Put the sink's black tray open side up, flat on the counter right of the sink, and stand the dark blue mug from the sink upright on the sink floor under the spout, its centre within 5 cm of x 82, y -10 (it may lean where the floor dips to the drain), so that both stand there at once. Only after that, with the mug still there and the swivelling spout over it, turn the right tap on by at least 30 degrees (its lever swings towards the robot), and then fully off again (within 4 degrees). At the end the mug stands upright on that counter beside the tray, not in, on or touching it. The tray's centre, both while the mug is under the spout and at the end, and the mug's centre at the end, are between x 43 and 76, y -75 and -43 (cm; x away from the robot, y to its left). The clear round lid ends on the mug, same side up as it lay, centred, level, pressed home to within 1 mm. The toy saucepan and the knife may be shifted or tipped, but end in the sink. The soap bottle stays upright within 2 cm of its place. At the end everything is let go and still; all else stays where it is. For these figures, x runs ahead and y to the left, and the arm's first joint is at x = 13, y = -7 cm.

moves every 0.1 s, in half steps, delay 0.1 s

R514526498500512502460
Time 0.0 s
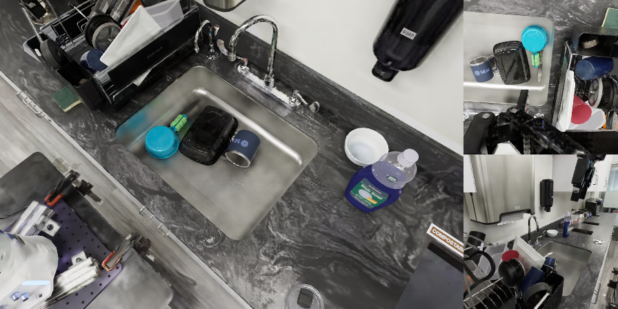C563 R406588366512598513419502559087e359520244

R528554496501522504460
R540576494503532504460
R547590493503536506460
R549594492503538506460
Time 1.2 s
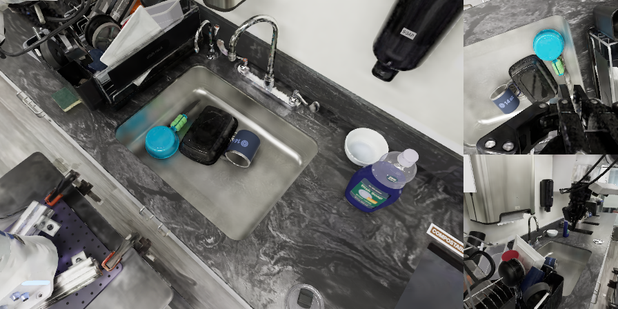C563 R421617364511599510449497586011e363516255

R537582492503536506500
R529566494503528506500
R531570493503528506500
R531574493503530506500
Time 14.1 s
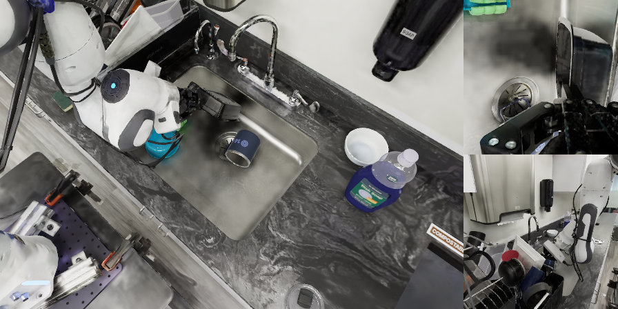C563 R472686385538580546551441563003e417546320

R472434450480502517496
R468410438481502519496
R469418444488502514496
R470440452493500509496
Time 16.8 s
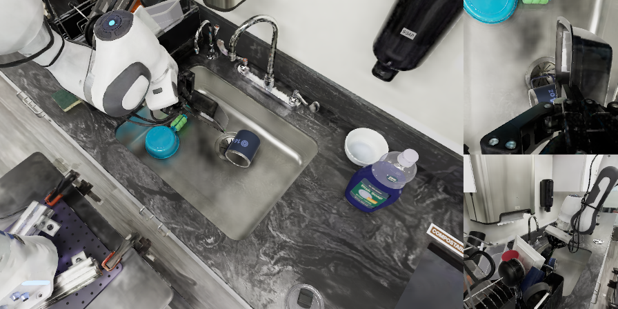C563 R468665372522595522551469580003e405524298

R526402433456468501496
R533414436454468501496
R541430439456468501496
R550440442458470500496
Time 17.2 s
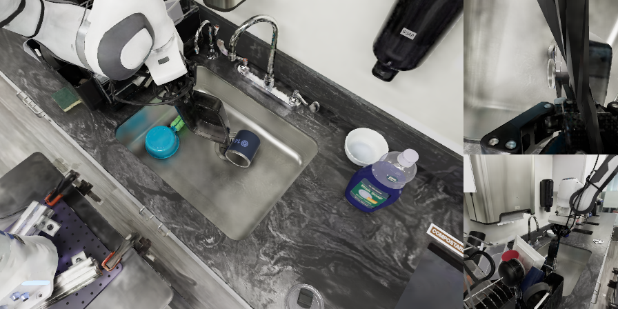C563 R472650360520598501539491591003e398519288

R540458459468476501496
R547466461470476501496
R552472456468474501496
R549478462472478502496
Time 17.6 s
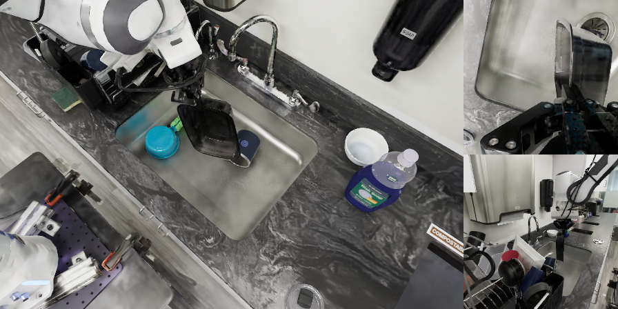C563 R479643351521597484530509595003e398518286

R559482461470478503496
R566486458468476501496
R563492464470476501496
R567500463468476501496
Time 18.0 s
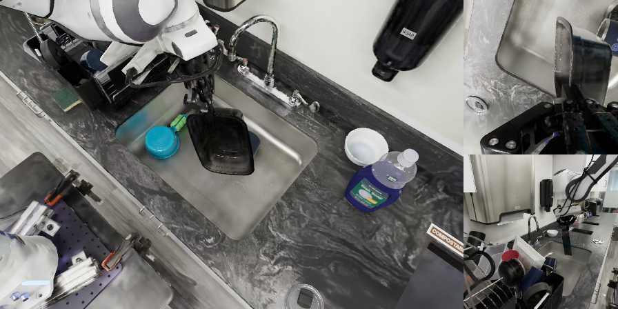C563 R487638342524593471523524594003e399519287

R571504463468476503496
R570506465468476503496
R575510462468476503496
R577512460466476503496
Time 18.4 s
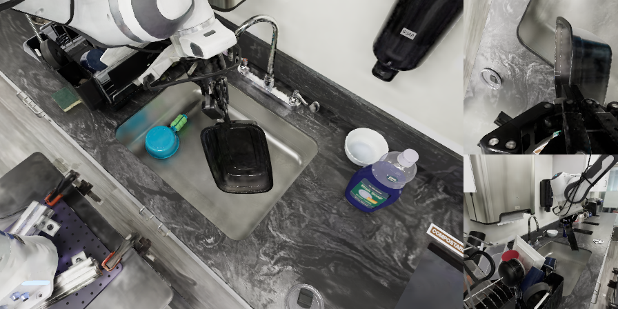C563 R496637334528587459516538591003e402520290

R573514463468476503496
R577518464468476503496
R579522464466476503496
R577524464468476503496
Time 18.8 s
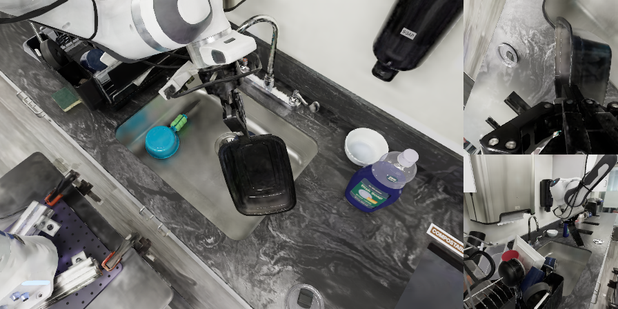C563 R507637325533578448509553585003e407523293

R579528464466476505496
R579532462466476505496
R577532464466476505496
R579536464466476505496
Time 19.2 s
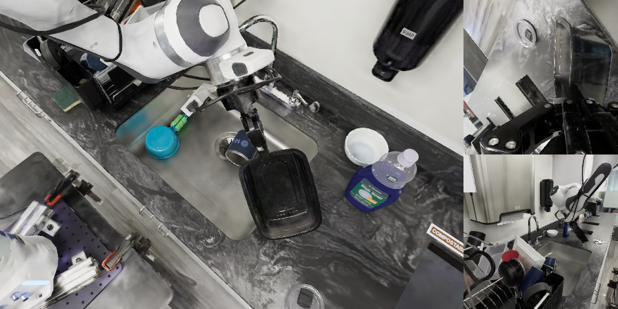C563 R518639316539569439503566575003e412527298

R580538466464476505496
R578540468466476505496
R580546468466476505496
R580552470464476505496
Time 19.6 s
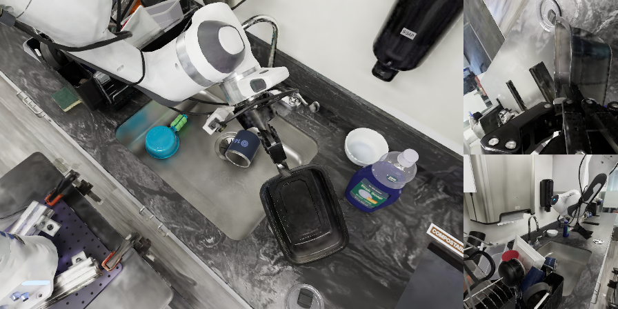C563 R528642307546557432498578563003e417532302

R577554472466478505496
R577560474467478507496
R579564474467478507496
R578562478467478507496
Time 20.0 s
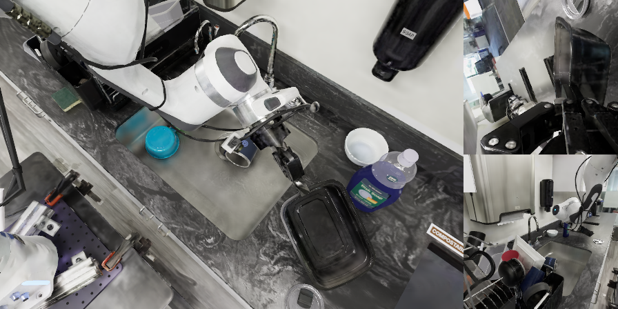C563 R537646300551545427495586550003e423539307

R579566476467478507496
R581568475465476507496
R578566478467478507496
R570576481471480508496
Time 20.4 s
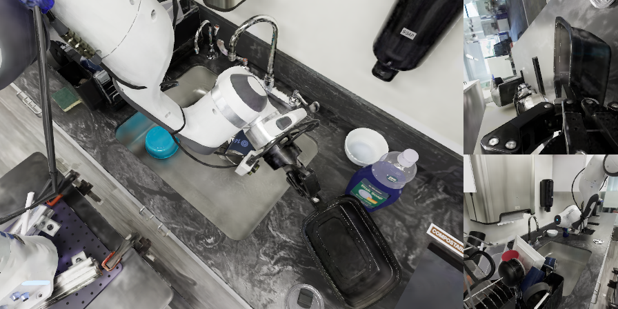C563 R548653292558530424493595531003e430550312

R561580489475482508496
R554578496481484509496
R545570501485486508496
R534566509491488507496
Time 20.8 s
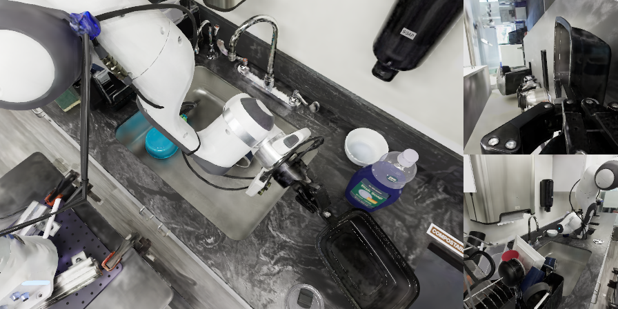C563 R555660287562520424491598518003e435560315

R522560515495490507496
R515556518499492506496
R511552519501494506496
R511550517503494506496
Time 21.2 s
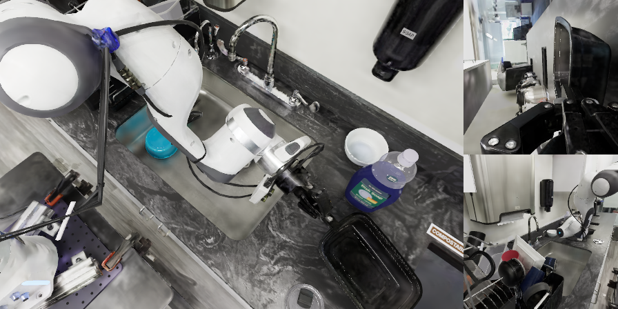C563 R557665286563517425490599514003e437566317

R508550515503494508496
R506550513503496508496
R506550513503496508496
R504546514503496508496
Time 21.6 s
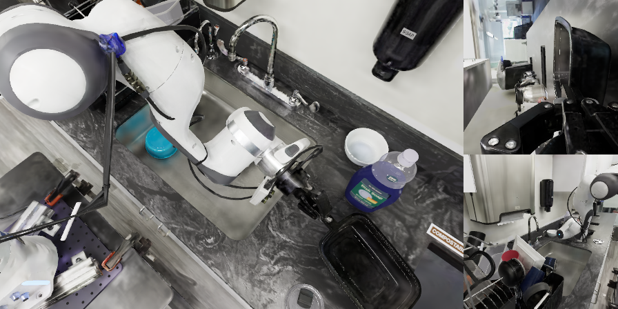C563 R558668286564517425491599514003e438568317

R504540516503496508496
R502536516503496508496
R502534514505496507496
R502534514505496507496
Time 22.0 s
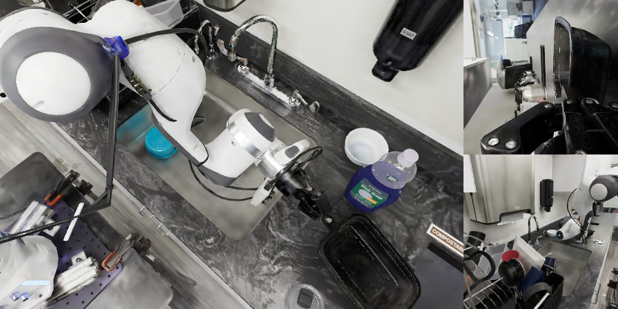C563 R558669286564516425491599513003e438570317

R502534514503496508496
R502528510503498508496
R501520506
R501512504
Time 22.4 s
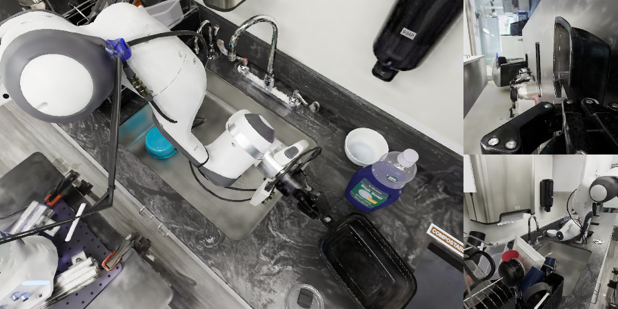C563 R559672288565518426489598515003e439571318

R498506502
hold
hold
R496502499
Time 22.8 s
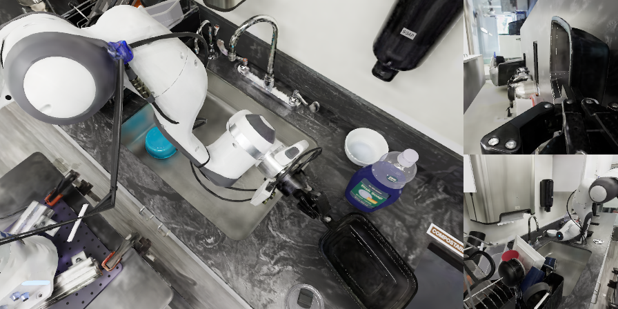C563 R559673288565519427488598515003e439572318

R496500499
hold
hold
hold
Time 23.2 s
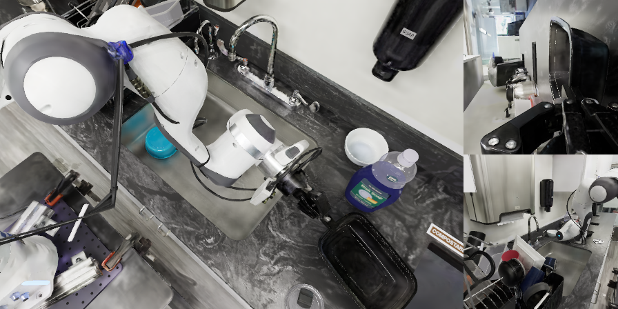C563 R559673288565520426487598515003e439572318

hold
R498498498500500500540
R498498498500500500540
R498498498500500500540
R498498500500500500540
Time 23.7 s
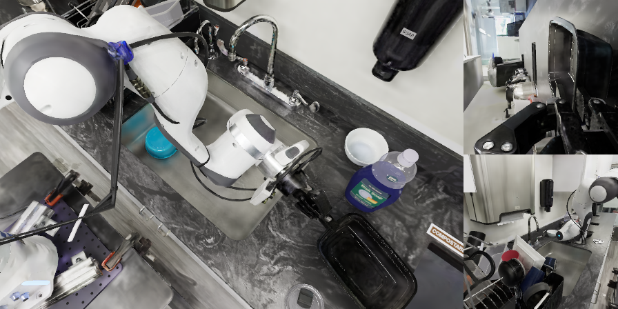C563 R559673288564520426487598515020e439572317

R498498500500500498540
R498498500500500498540
R498498500500500498540
R498498500500500498535
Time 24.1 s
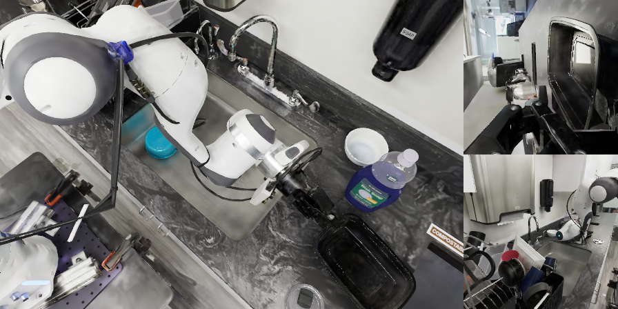C563 R559673288564520426487598515057e439572317

R498498500500500498526
R498498500500500498516
R498498500500500498507
hold
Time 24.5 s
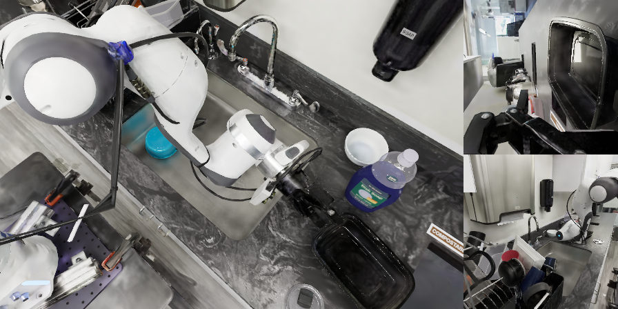C563 R559673288564520426487598515088e439572317

hold
hold
hold
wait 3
R479494521
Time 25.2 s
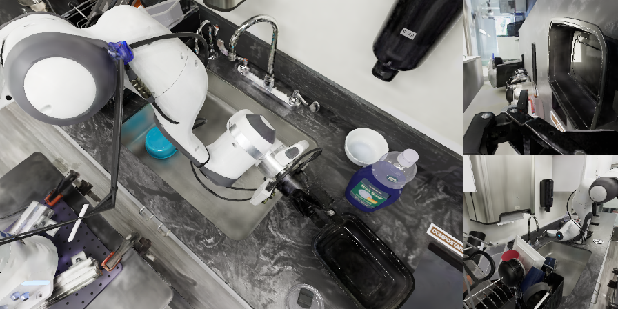C563 R559673288564520426487598516088e439572318

R460490544
R457490549
R446456557504502501473
R440422556510504502473
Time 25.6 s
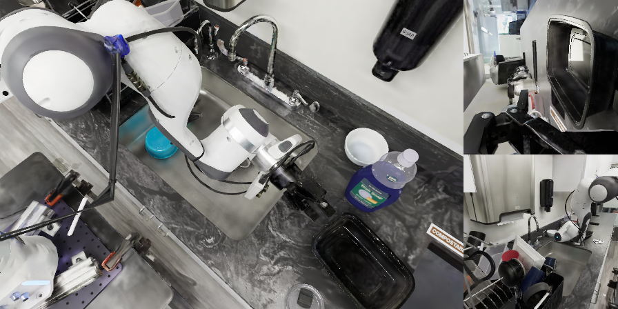C563 R555673294565519427488598515086e436570320

R444430545525510504477
R449452534538516508487
R453480523546518509500
R460502518550518511500
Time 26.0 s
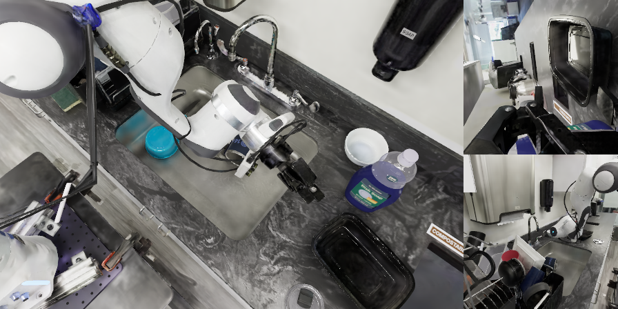C563 R548665303562527426490596526061e431561320

R466516517554518512500
R470520519556518510500
R471520521556518510500
R469518525556518508500
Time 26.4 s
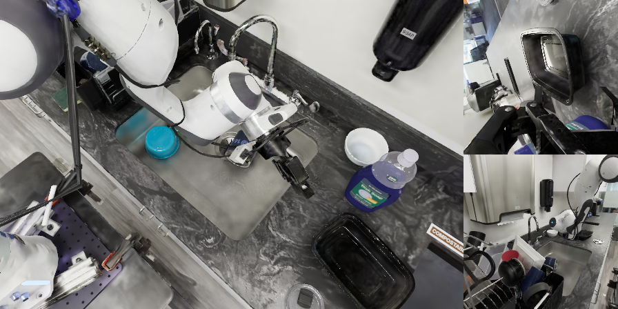C563 R542667306554546430490586549061e431553314

R468516527558518507500
R468514529558518507500
R468514529556518508500
R466514529555518506500
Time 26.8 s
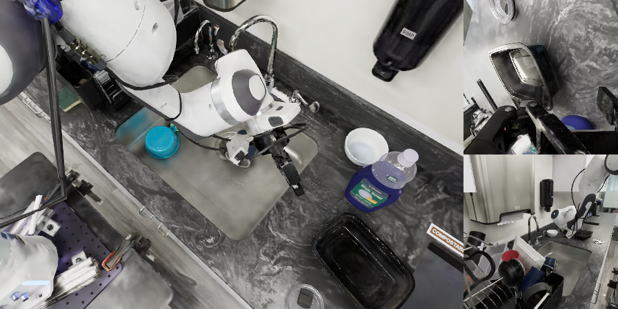C563 R538670311546565440493570571061e431547308

R466514531555518506500
R464514532555518506500
R463514534555518506500
R461514536555520506500
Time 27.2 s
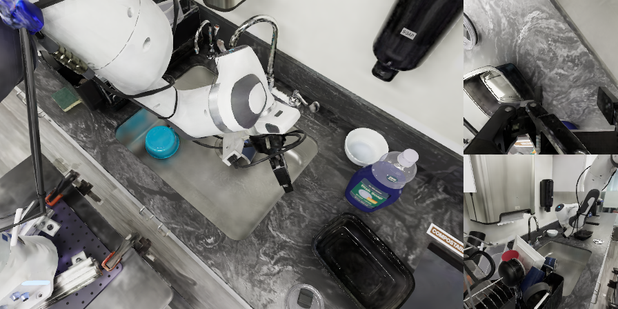C563 R533674317539581456499548587061e431543302

R459516539555520504500
R458516541553520504500
R456518543553518504500
R454518545553520504500
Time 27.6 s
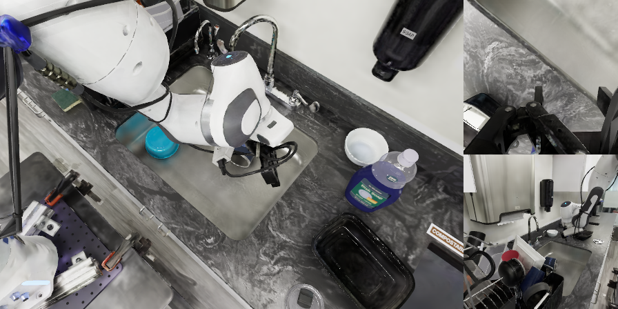C563 R527677323534590473506527596061e431540298

R453520548553520502500
R451520550553520500500
R447522553553520500500
R446524555553522500500
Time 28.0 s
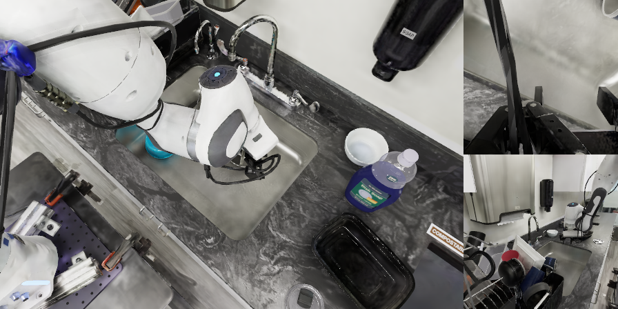C563 R519682331531595495514501599061e432539294

R467516535538516500500
R469522535536516501500
R472526543540518498500
R481524535534516499500
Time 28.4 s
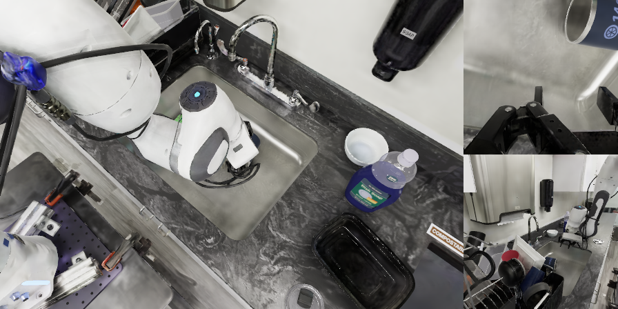C563 R509686341530594515523478595061e433540294

R475532538534516499500
R476532542534516497500
R478528542532516497500
R491534536524512496500
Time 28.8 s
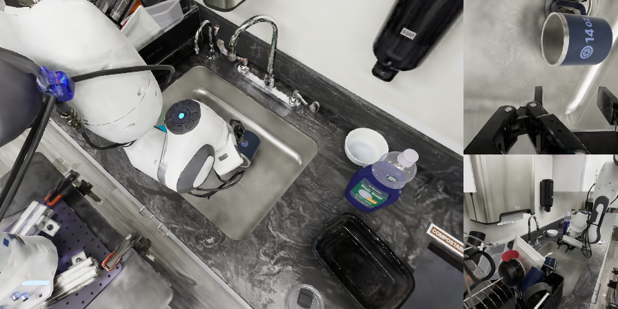C563 R502690347531590529529461587061e436544296

R508536527516510496500
R521534521512508496500
R527530518509506495500
R533526517509506495500
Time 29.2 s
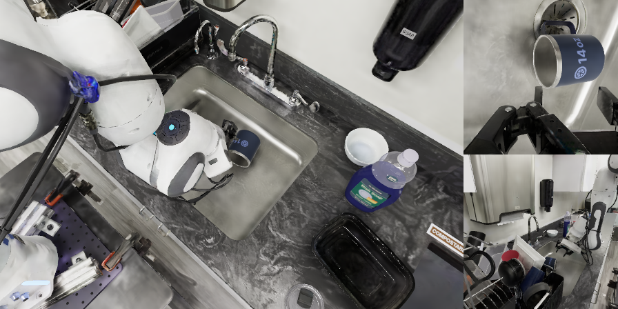C563 R498695352532588535533455583061e438549300

R535524517507506495500
R533522517507506495500
R533522517507504495500
R531522516507504495500
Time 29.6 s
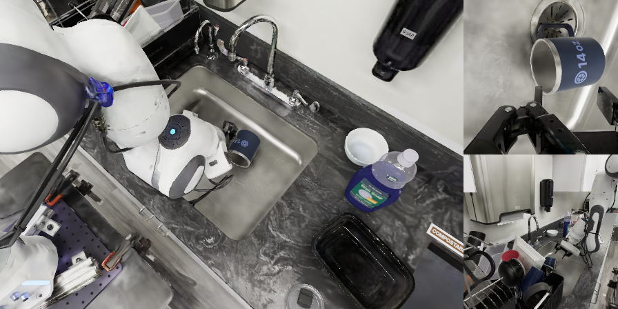C563 R498697353532587537534453581061e440552302

R530520514505504495500
R532514509505504493500
R531510507503504493500
R531506505503504493500e512518500
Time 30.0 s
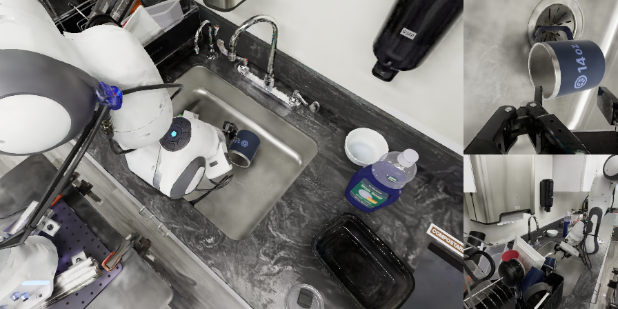C563 R498699355532586539534451580061e441555303

R529504504503504493500e512516498
R529504502501502494500
R528504496
R527504494
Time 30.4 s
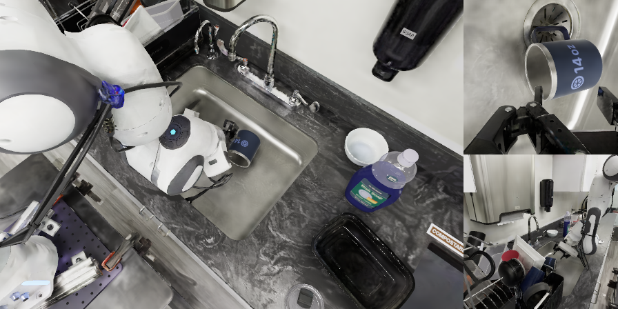C563 R499700356534586538536451579061e441555303

R521504495
R512504498
R502502502
R499500504
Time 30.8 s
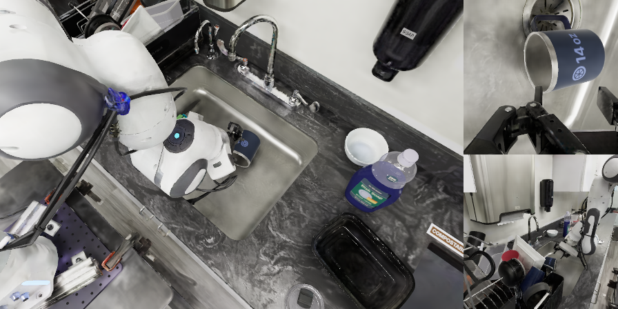C563 R503700355535585538534450579061e442557302

R497498505
R498498502
hold
hold
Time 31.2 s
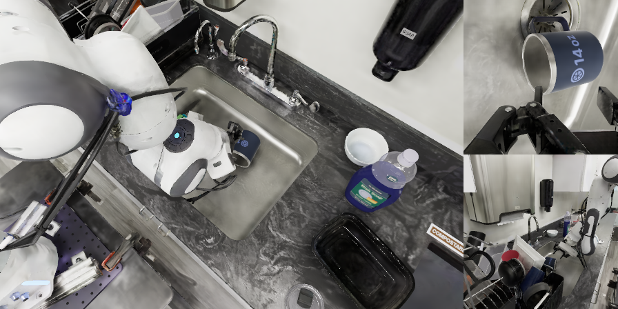C563 R502700356535585539534449579061e443557303

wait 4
R503514506
R506530515500504500500
R510546523500506500500
R511558533500506500500
R512566539500506500500
R516566538500508500500
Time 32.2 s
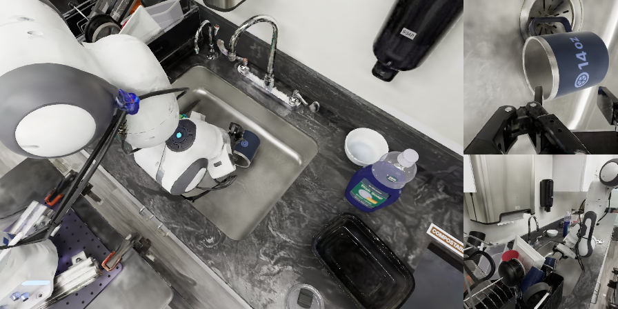C563 R503705358536585538537450578061e443561305

R517550534
R519532532
R518518528
R518510524
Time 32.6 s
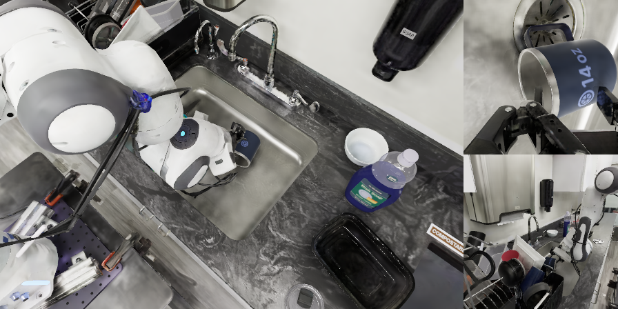C563 R504711362537585537539449577061e444568309

R515492522
R511478521
R512468528498502502480
R514460536498502502480
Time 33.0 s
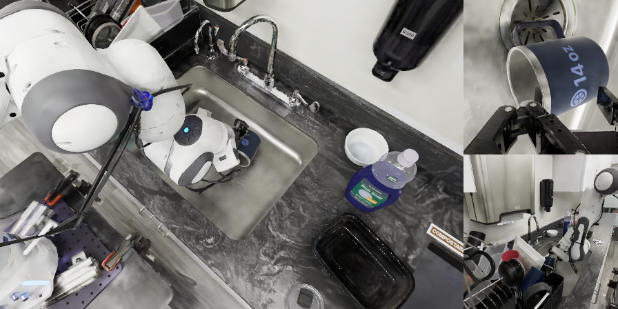C563 R507711365538584538538448577061e444569310

R517458548499502504473
R519460556497504505483
R524468563497504505485
R524474565499504504493
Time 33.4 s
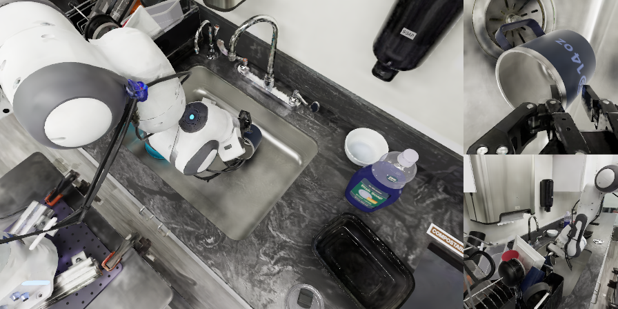C563 R510706371538584538537448577030e442567310

R516484550499504504495
R508494529499504504500
R502502512499506504500
R498506502499506504500
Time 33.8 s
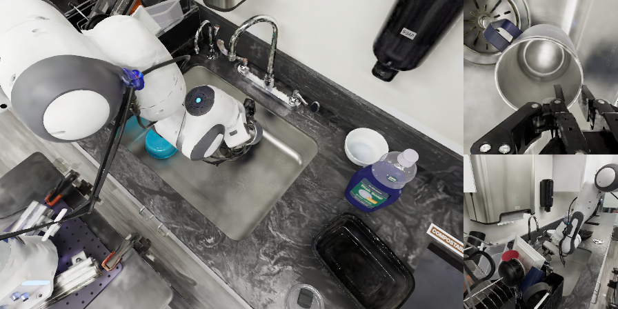C563 R514702379538584538536448578022e441566312

R496508501499504504500
R494508501499504504500
R494508501499504504500
R494508501
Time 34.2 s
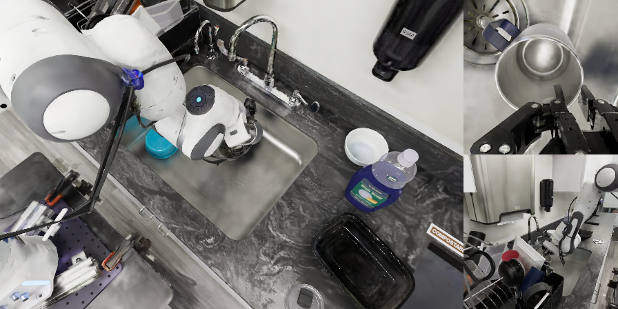C563 R514702379538584538537448577022e441566312

R496506501
R498504500
R502502498498500500477
R502502498498500500477
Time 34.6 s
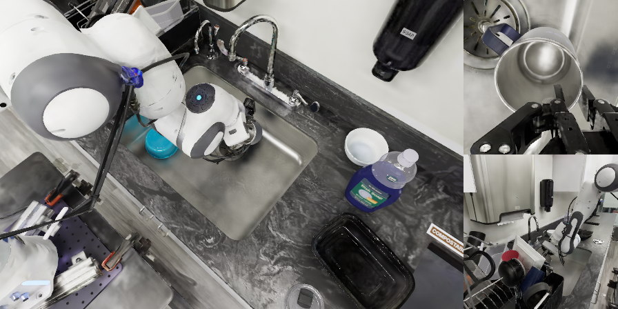C563 R513702380537585537539449577021e441566313

R502502498498500500481
R499502496500500500490
R502498498500500498494
R502498498502500498494
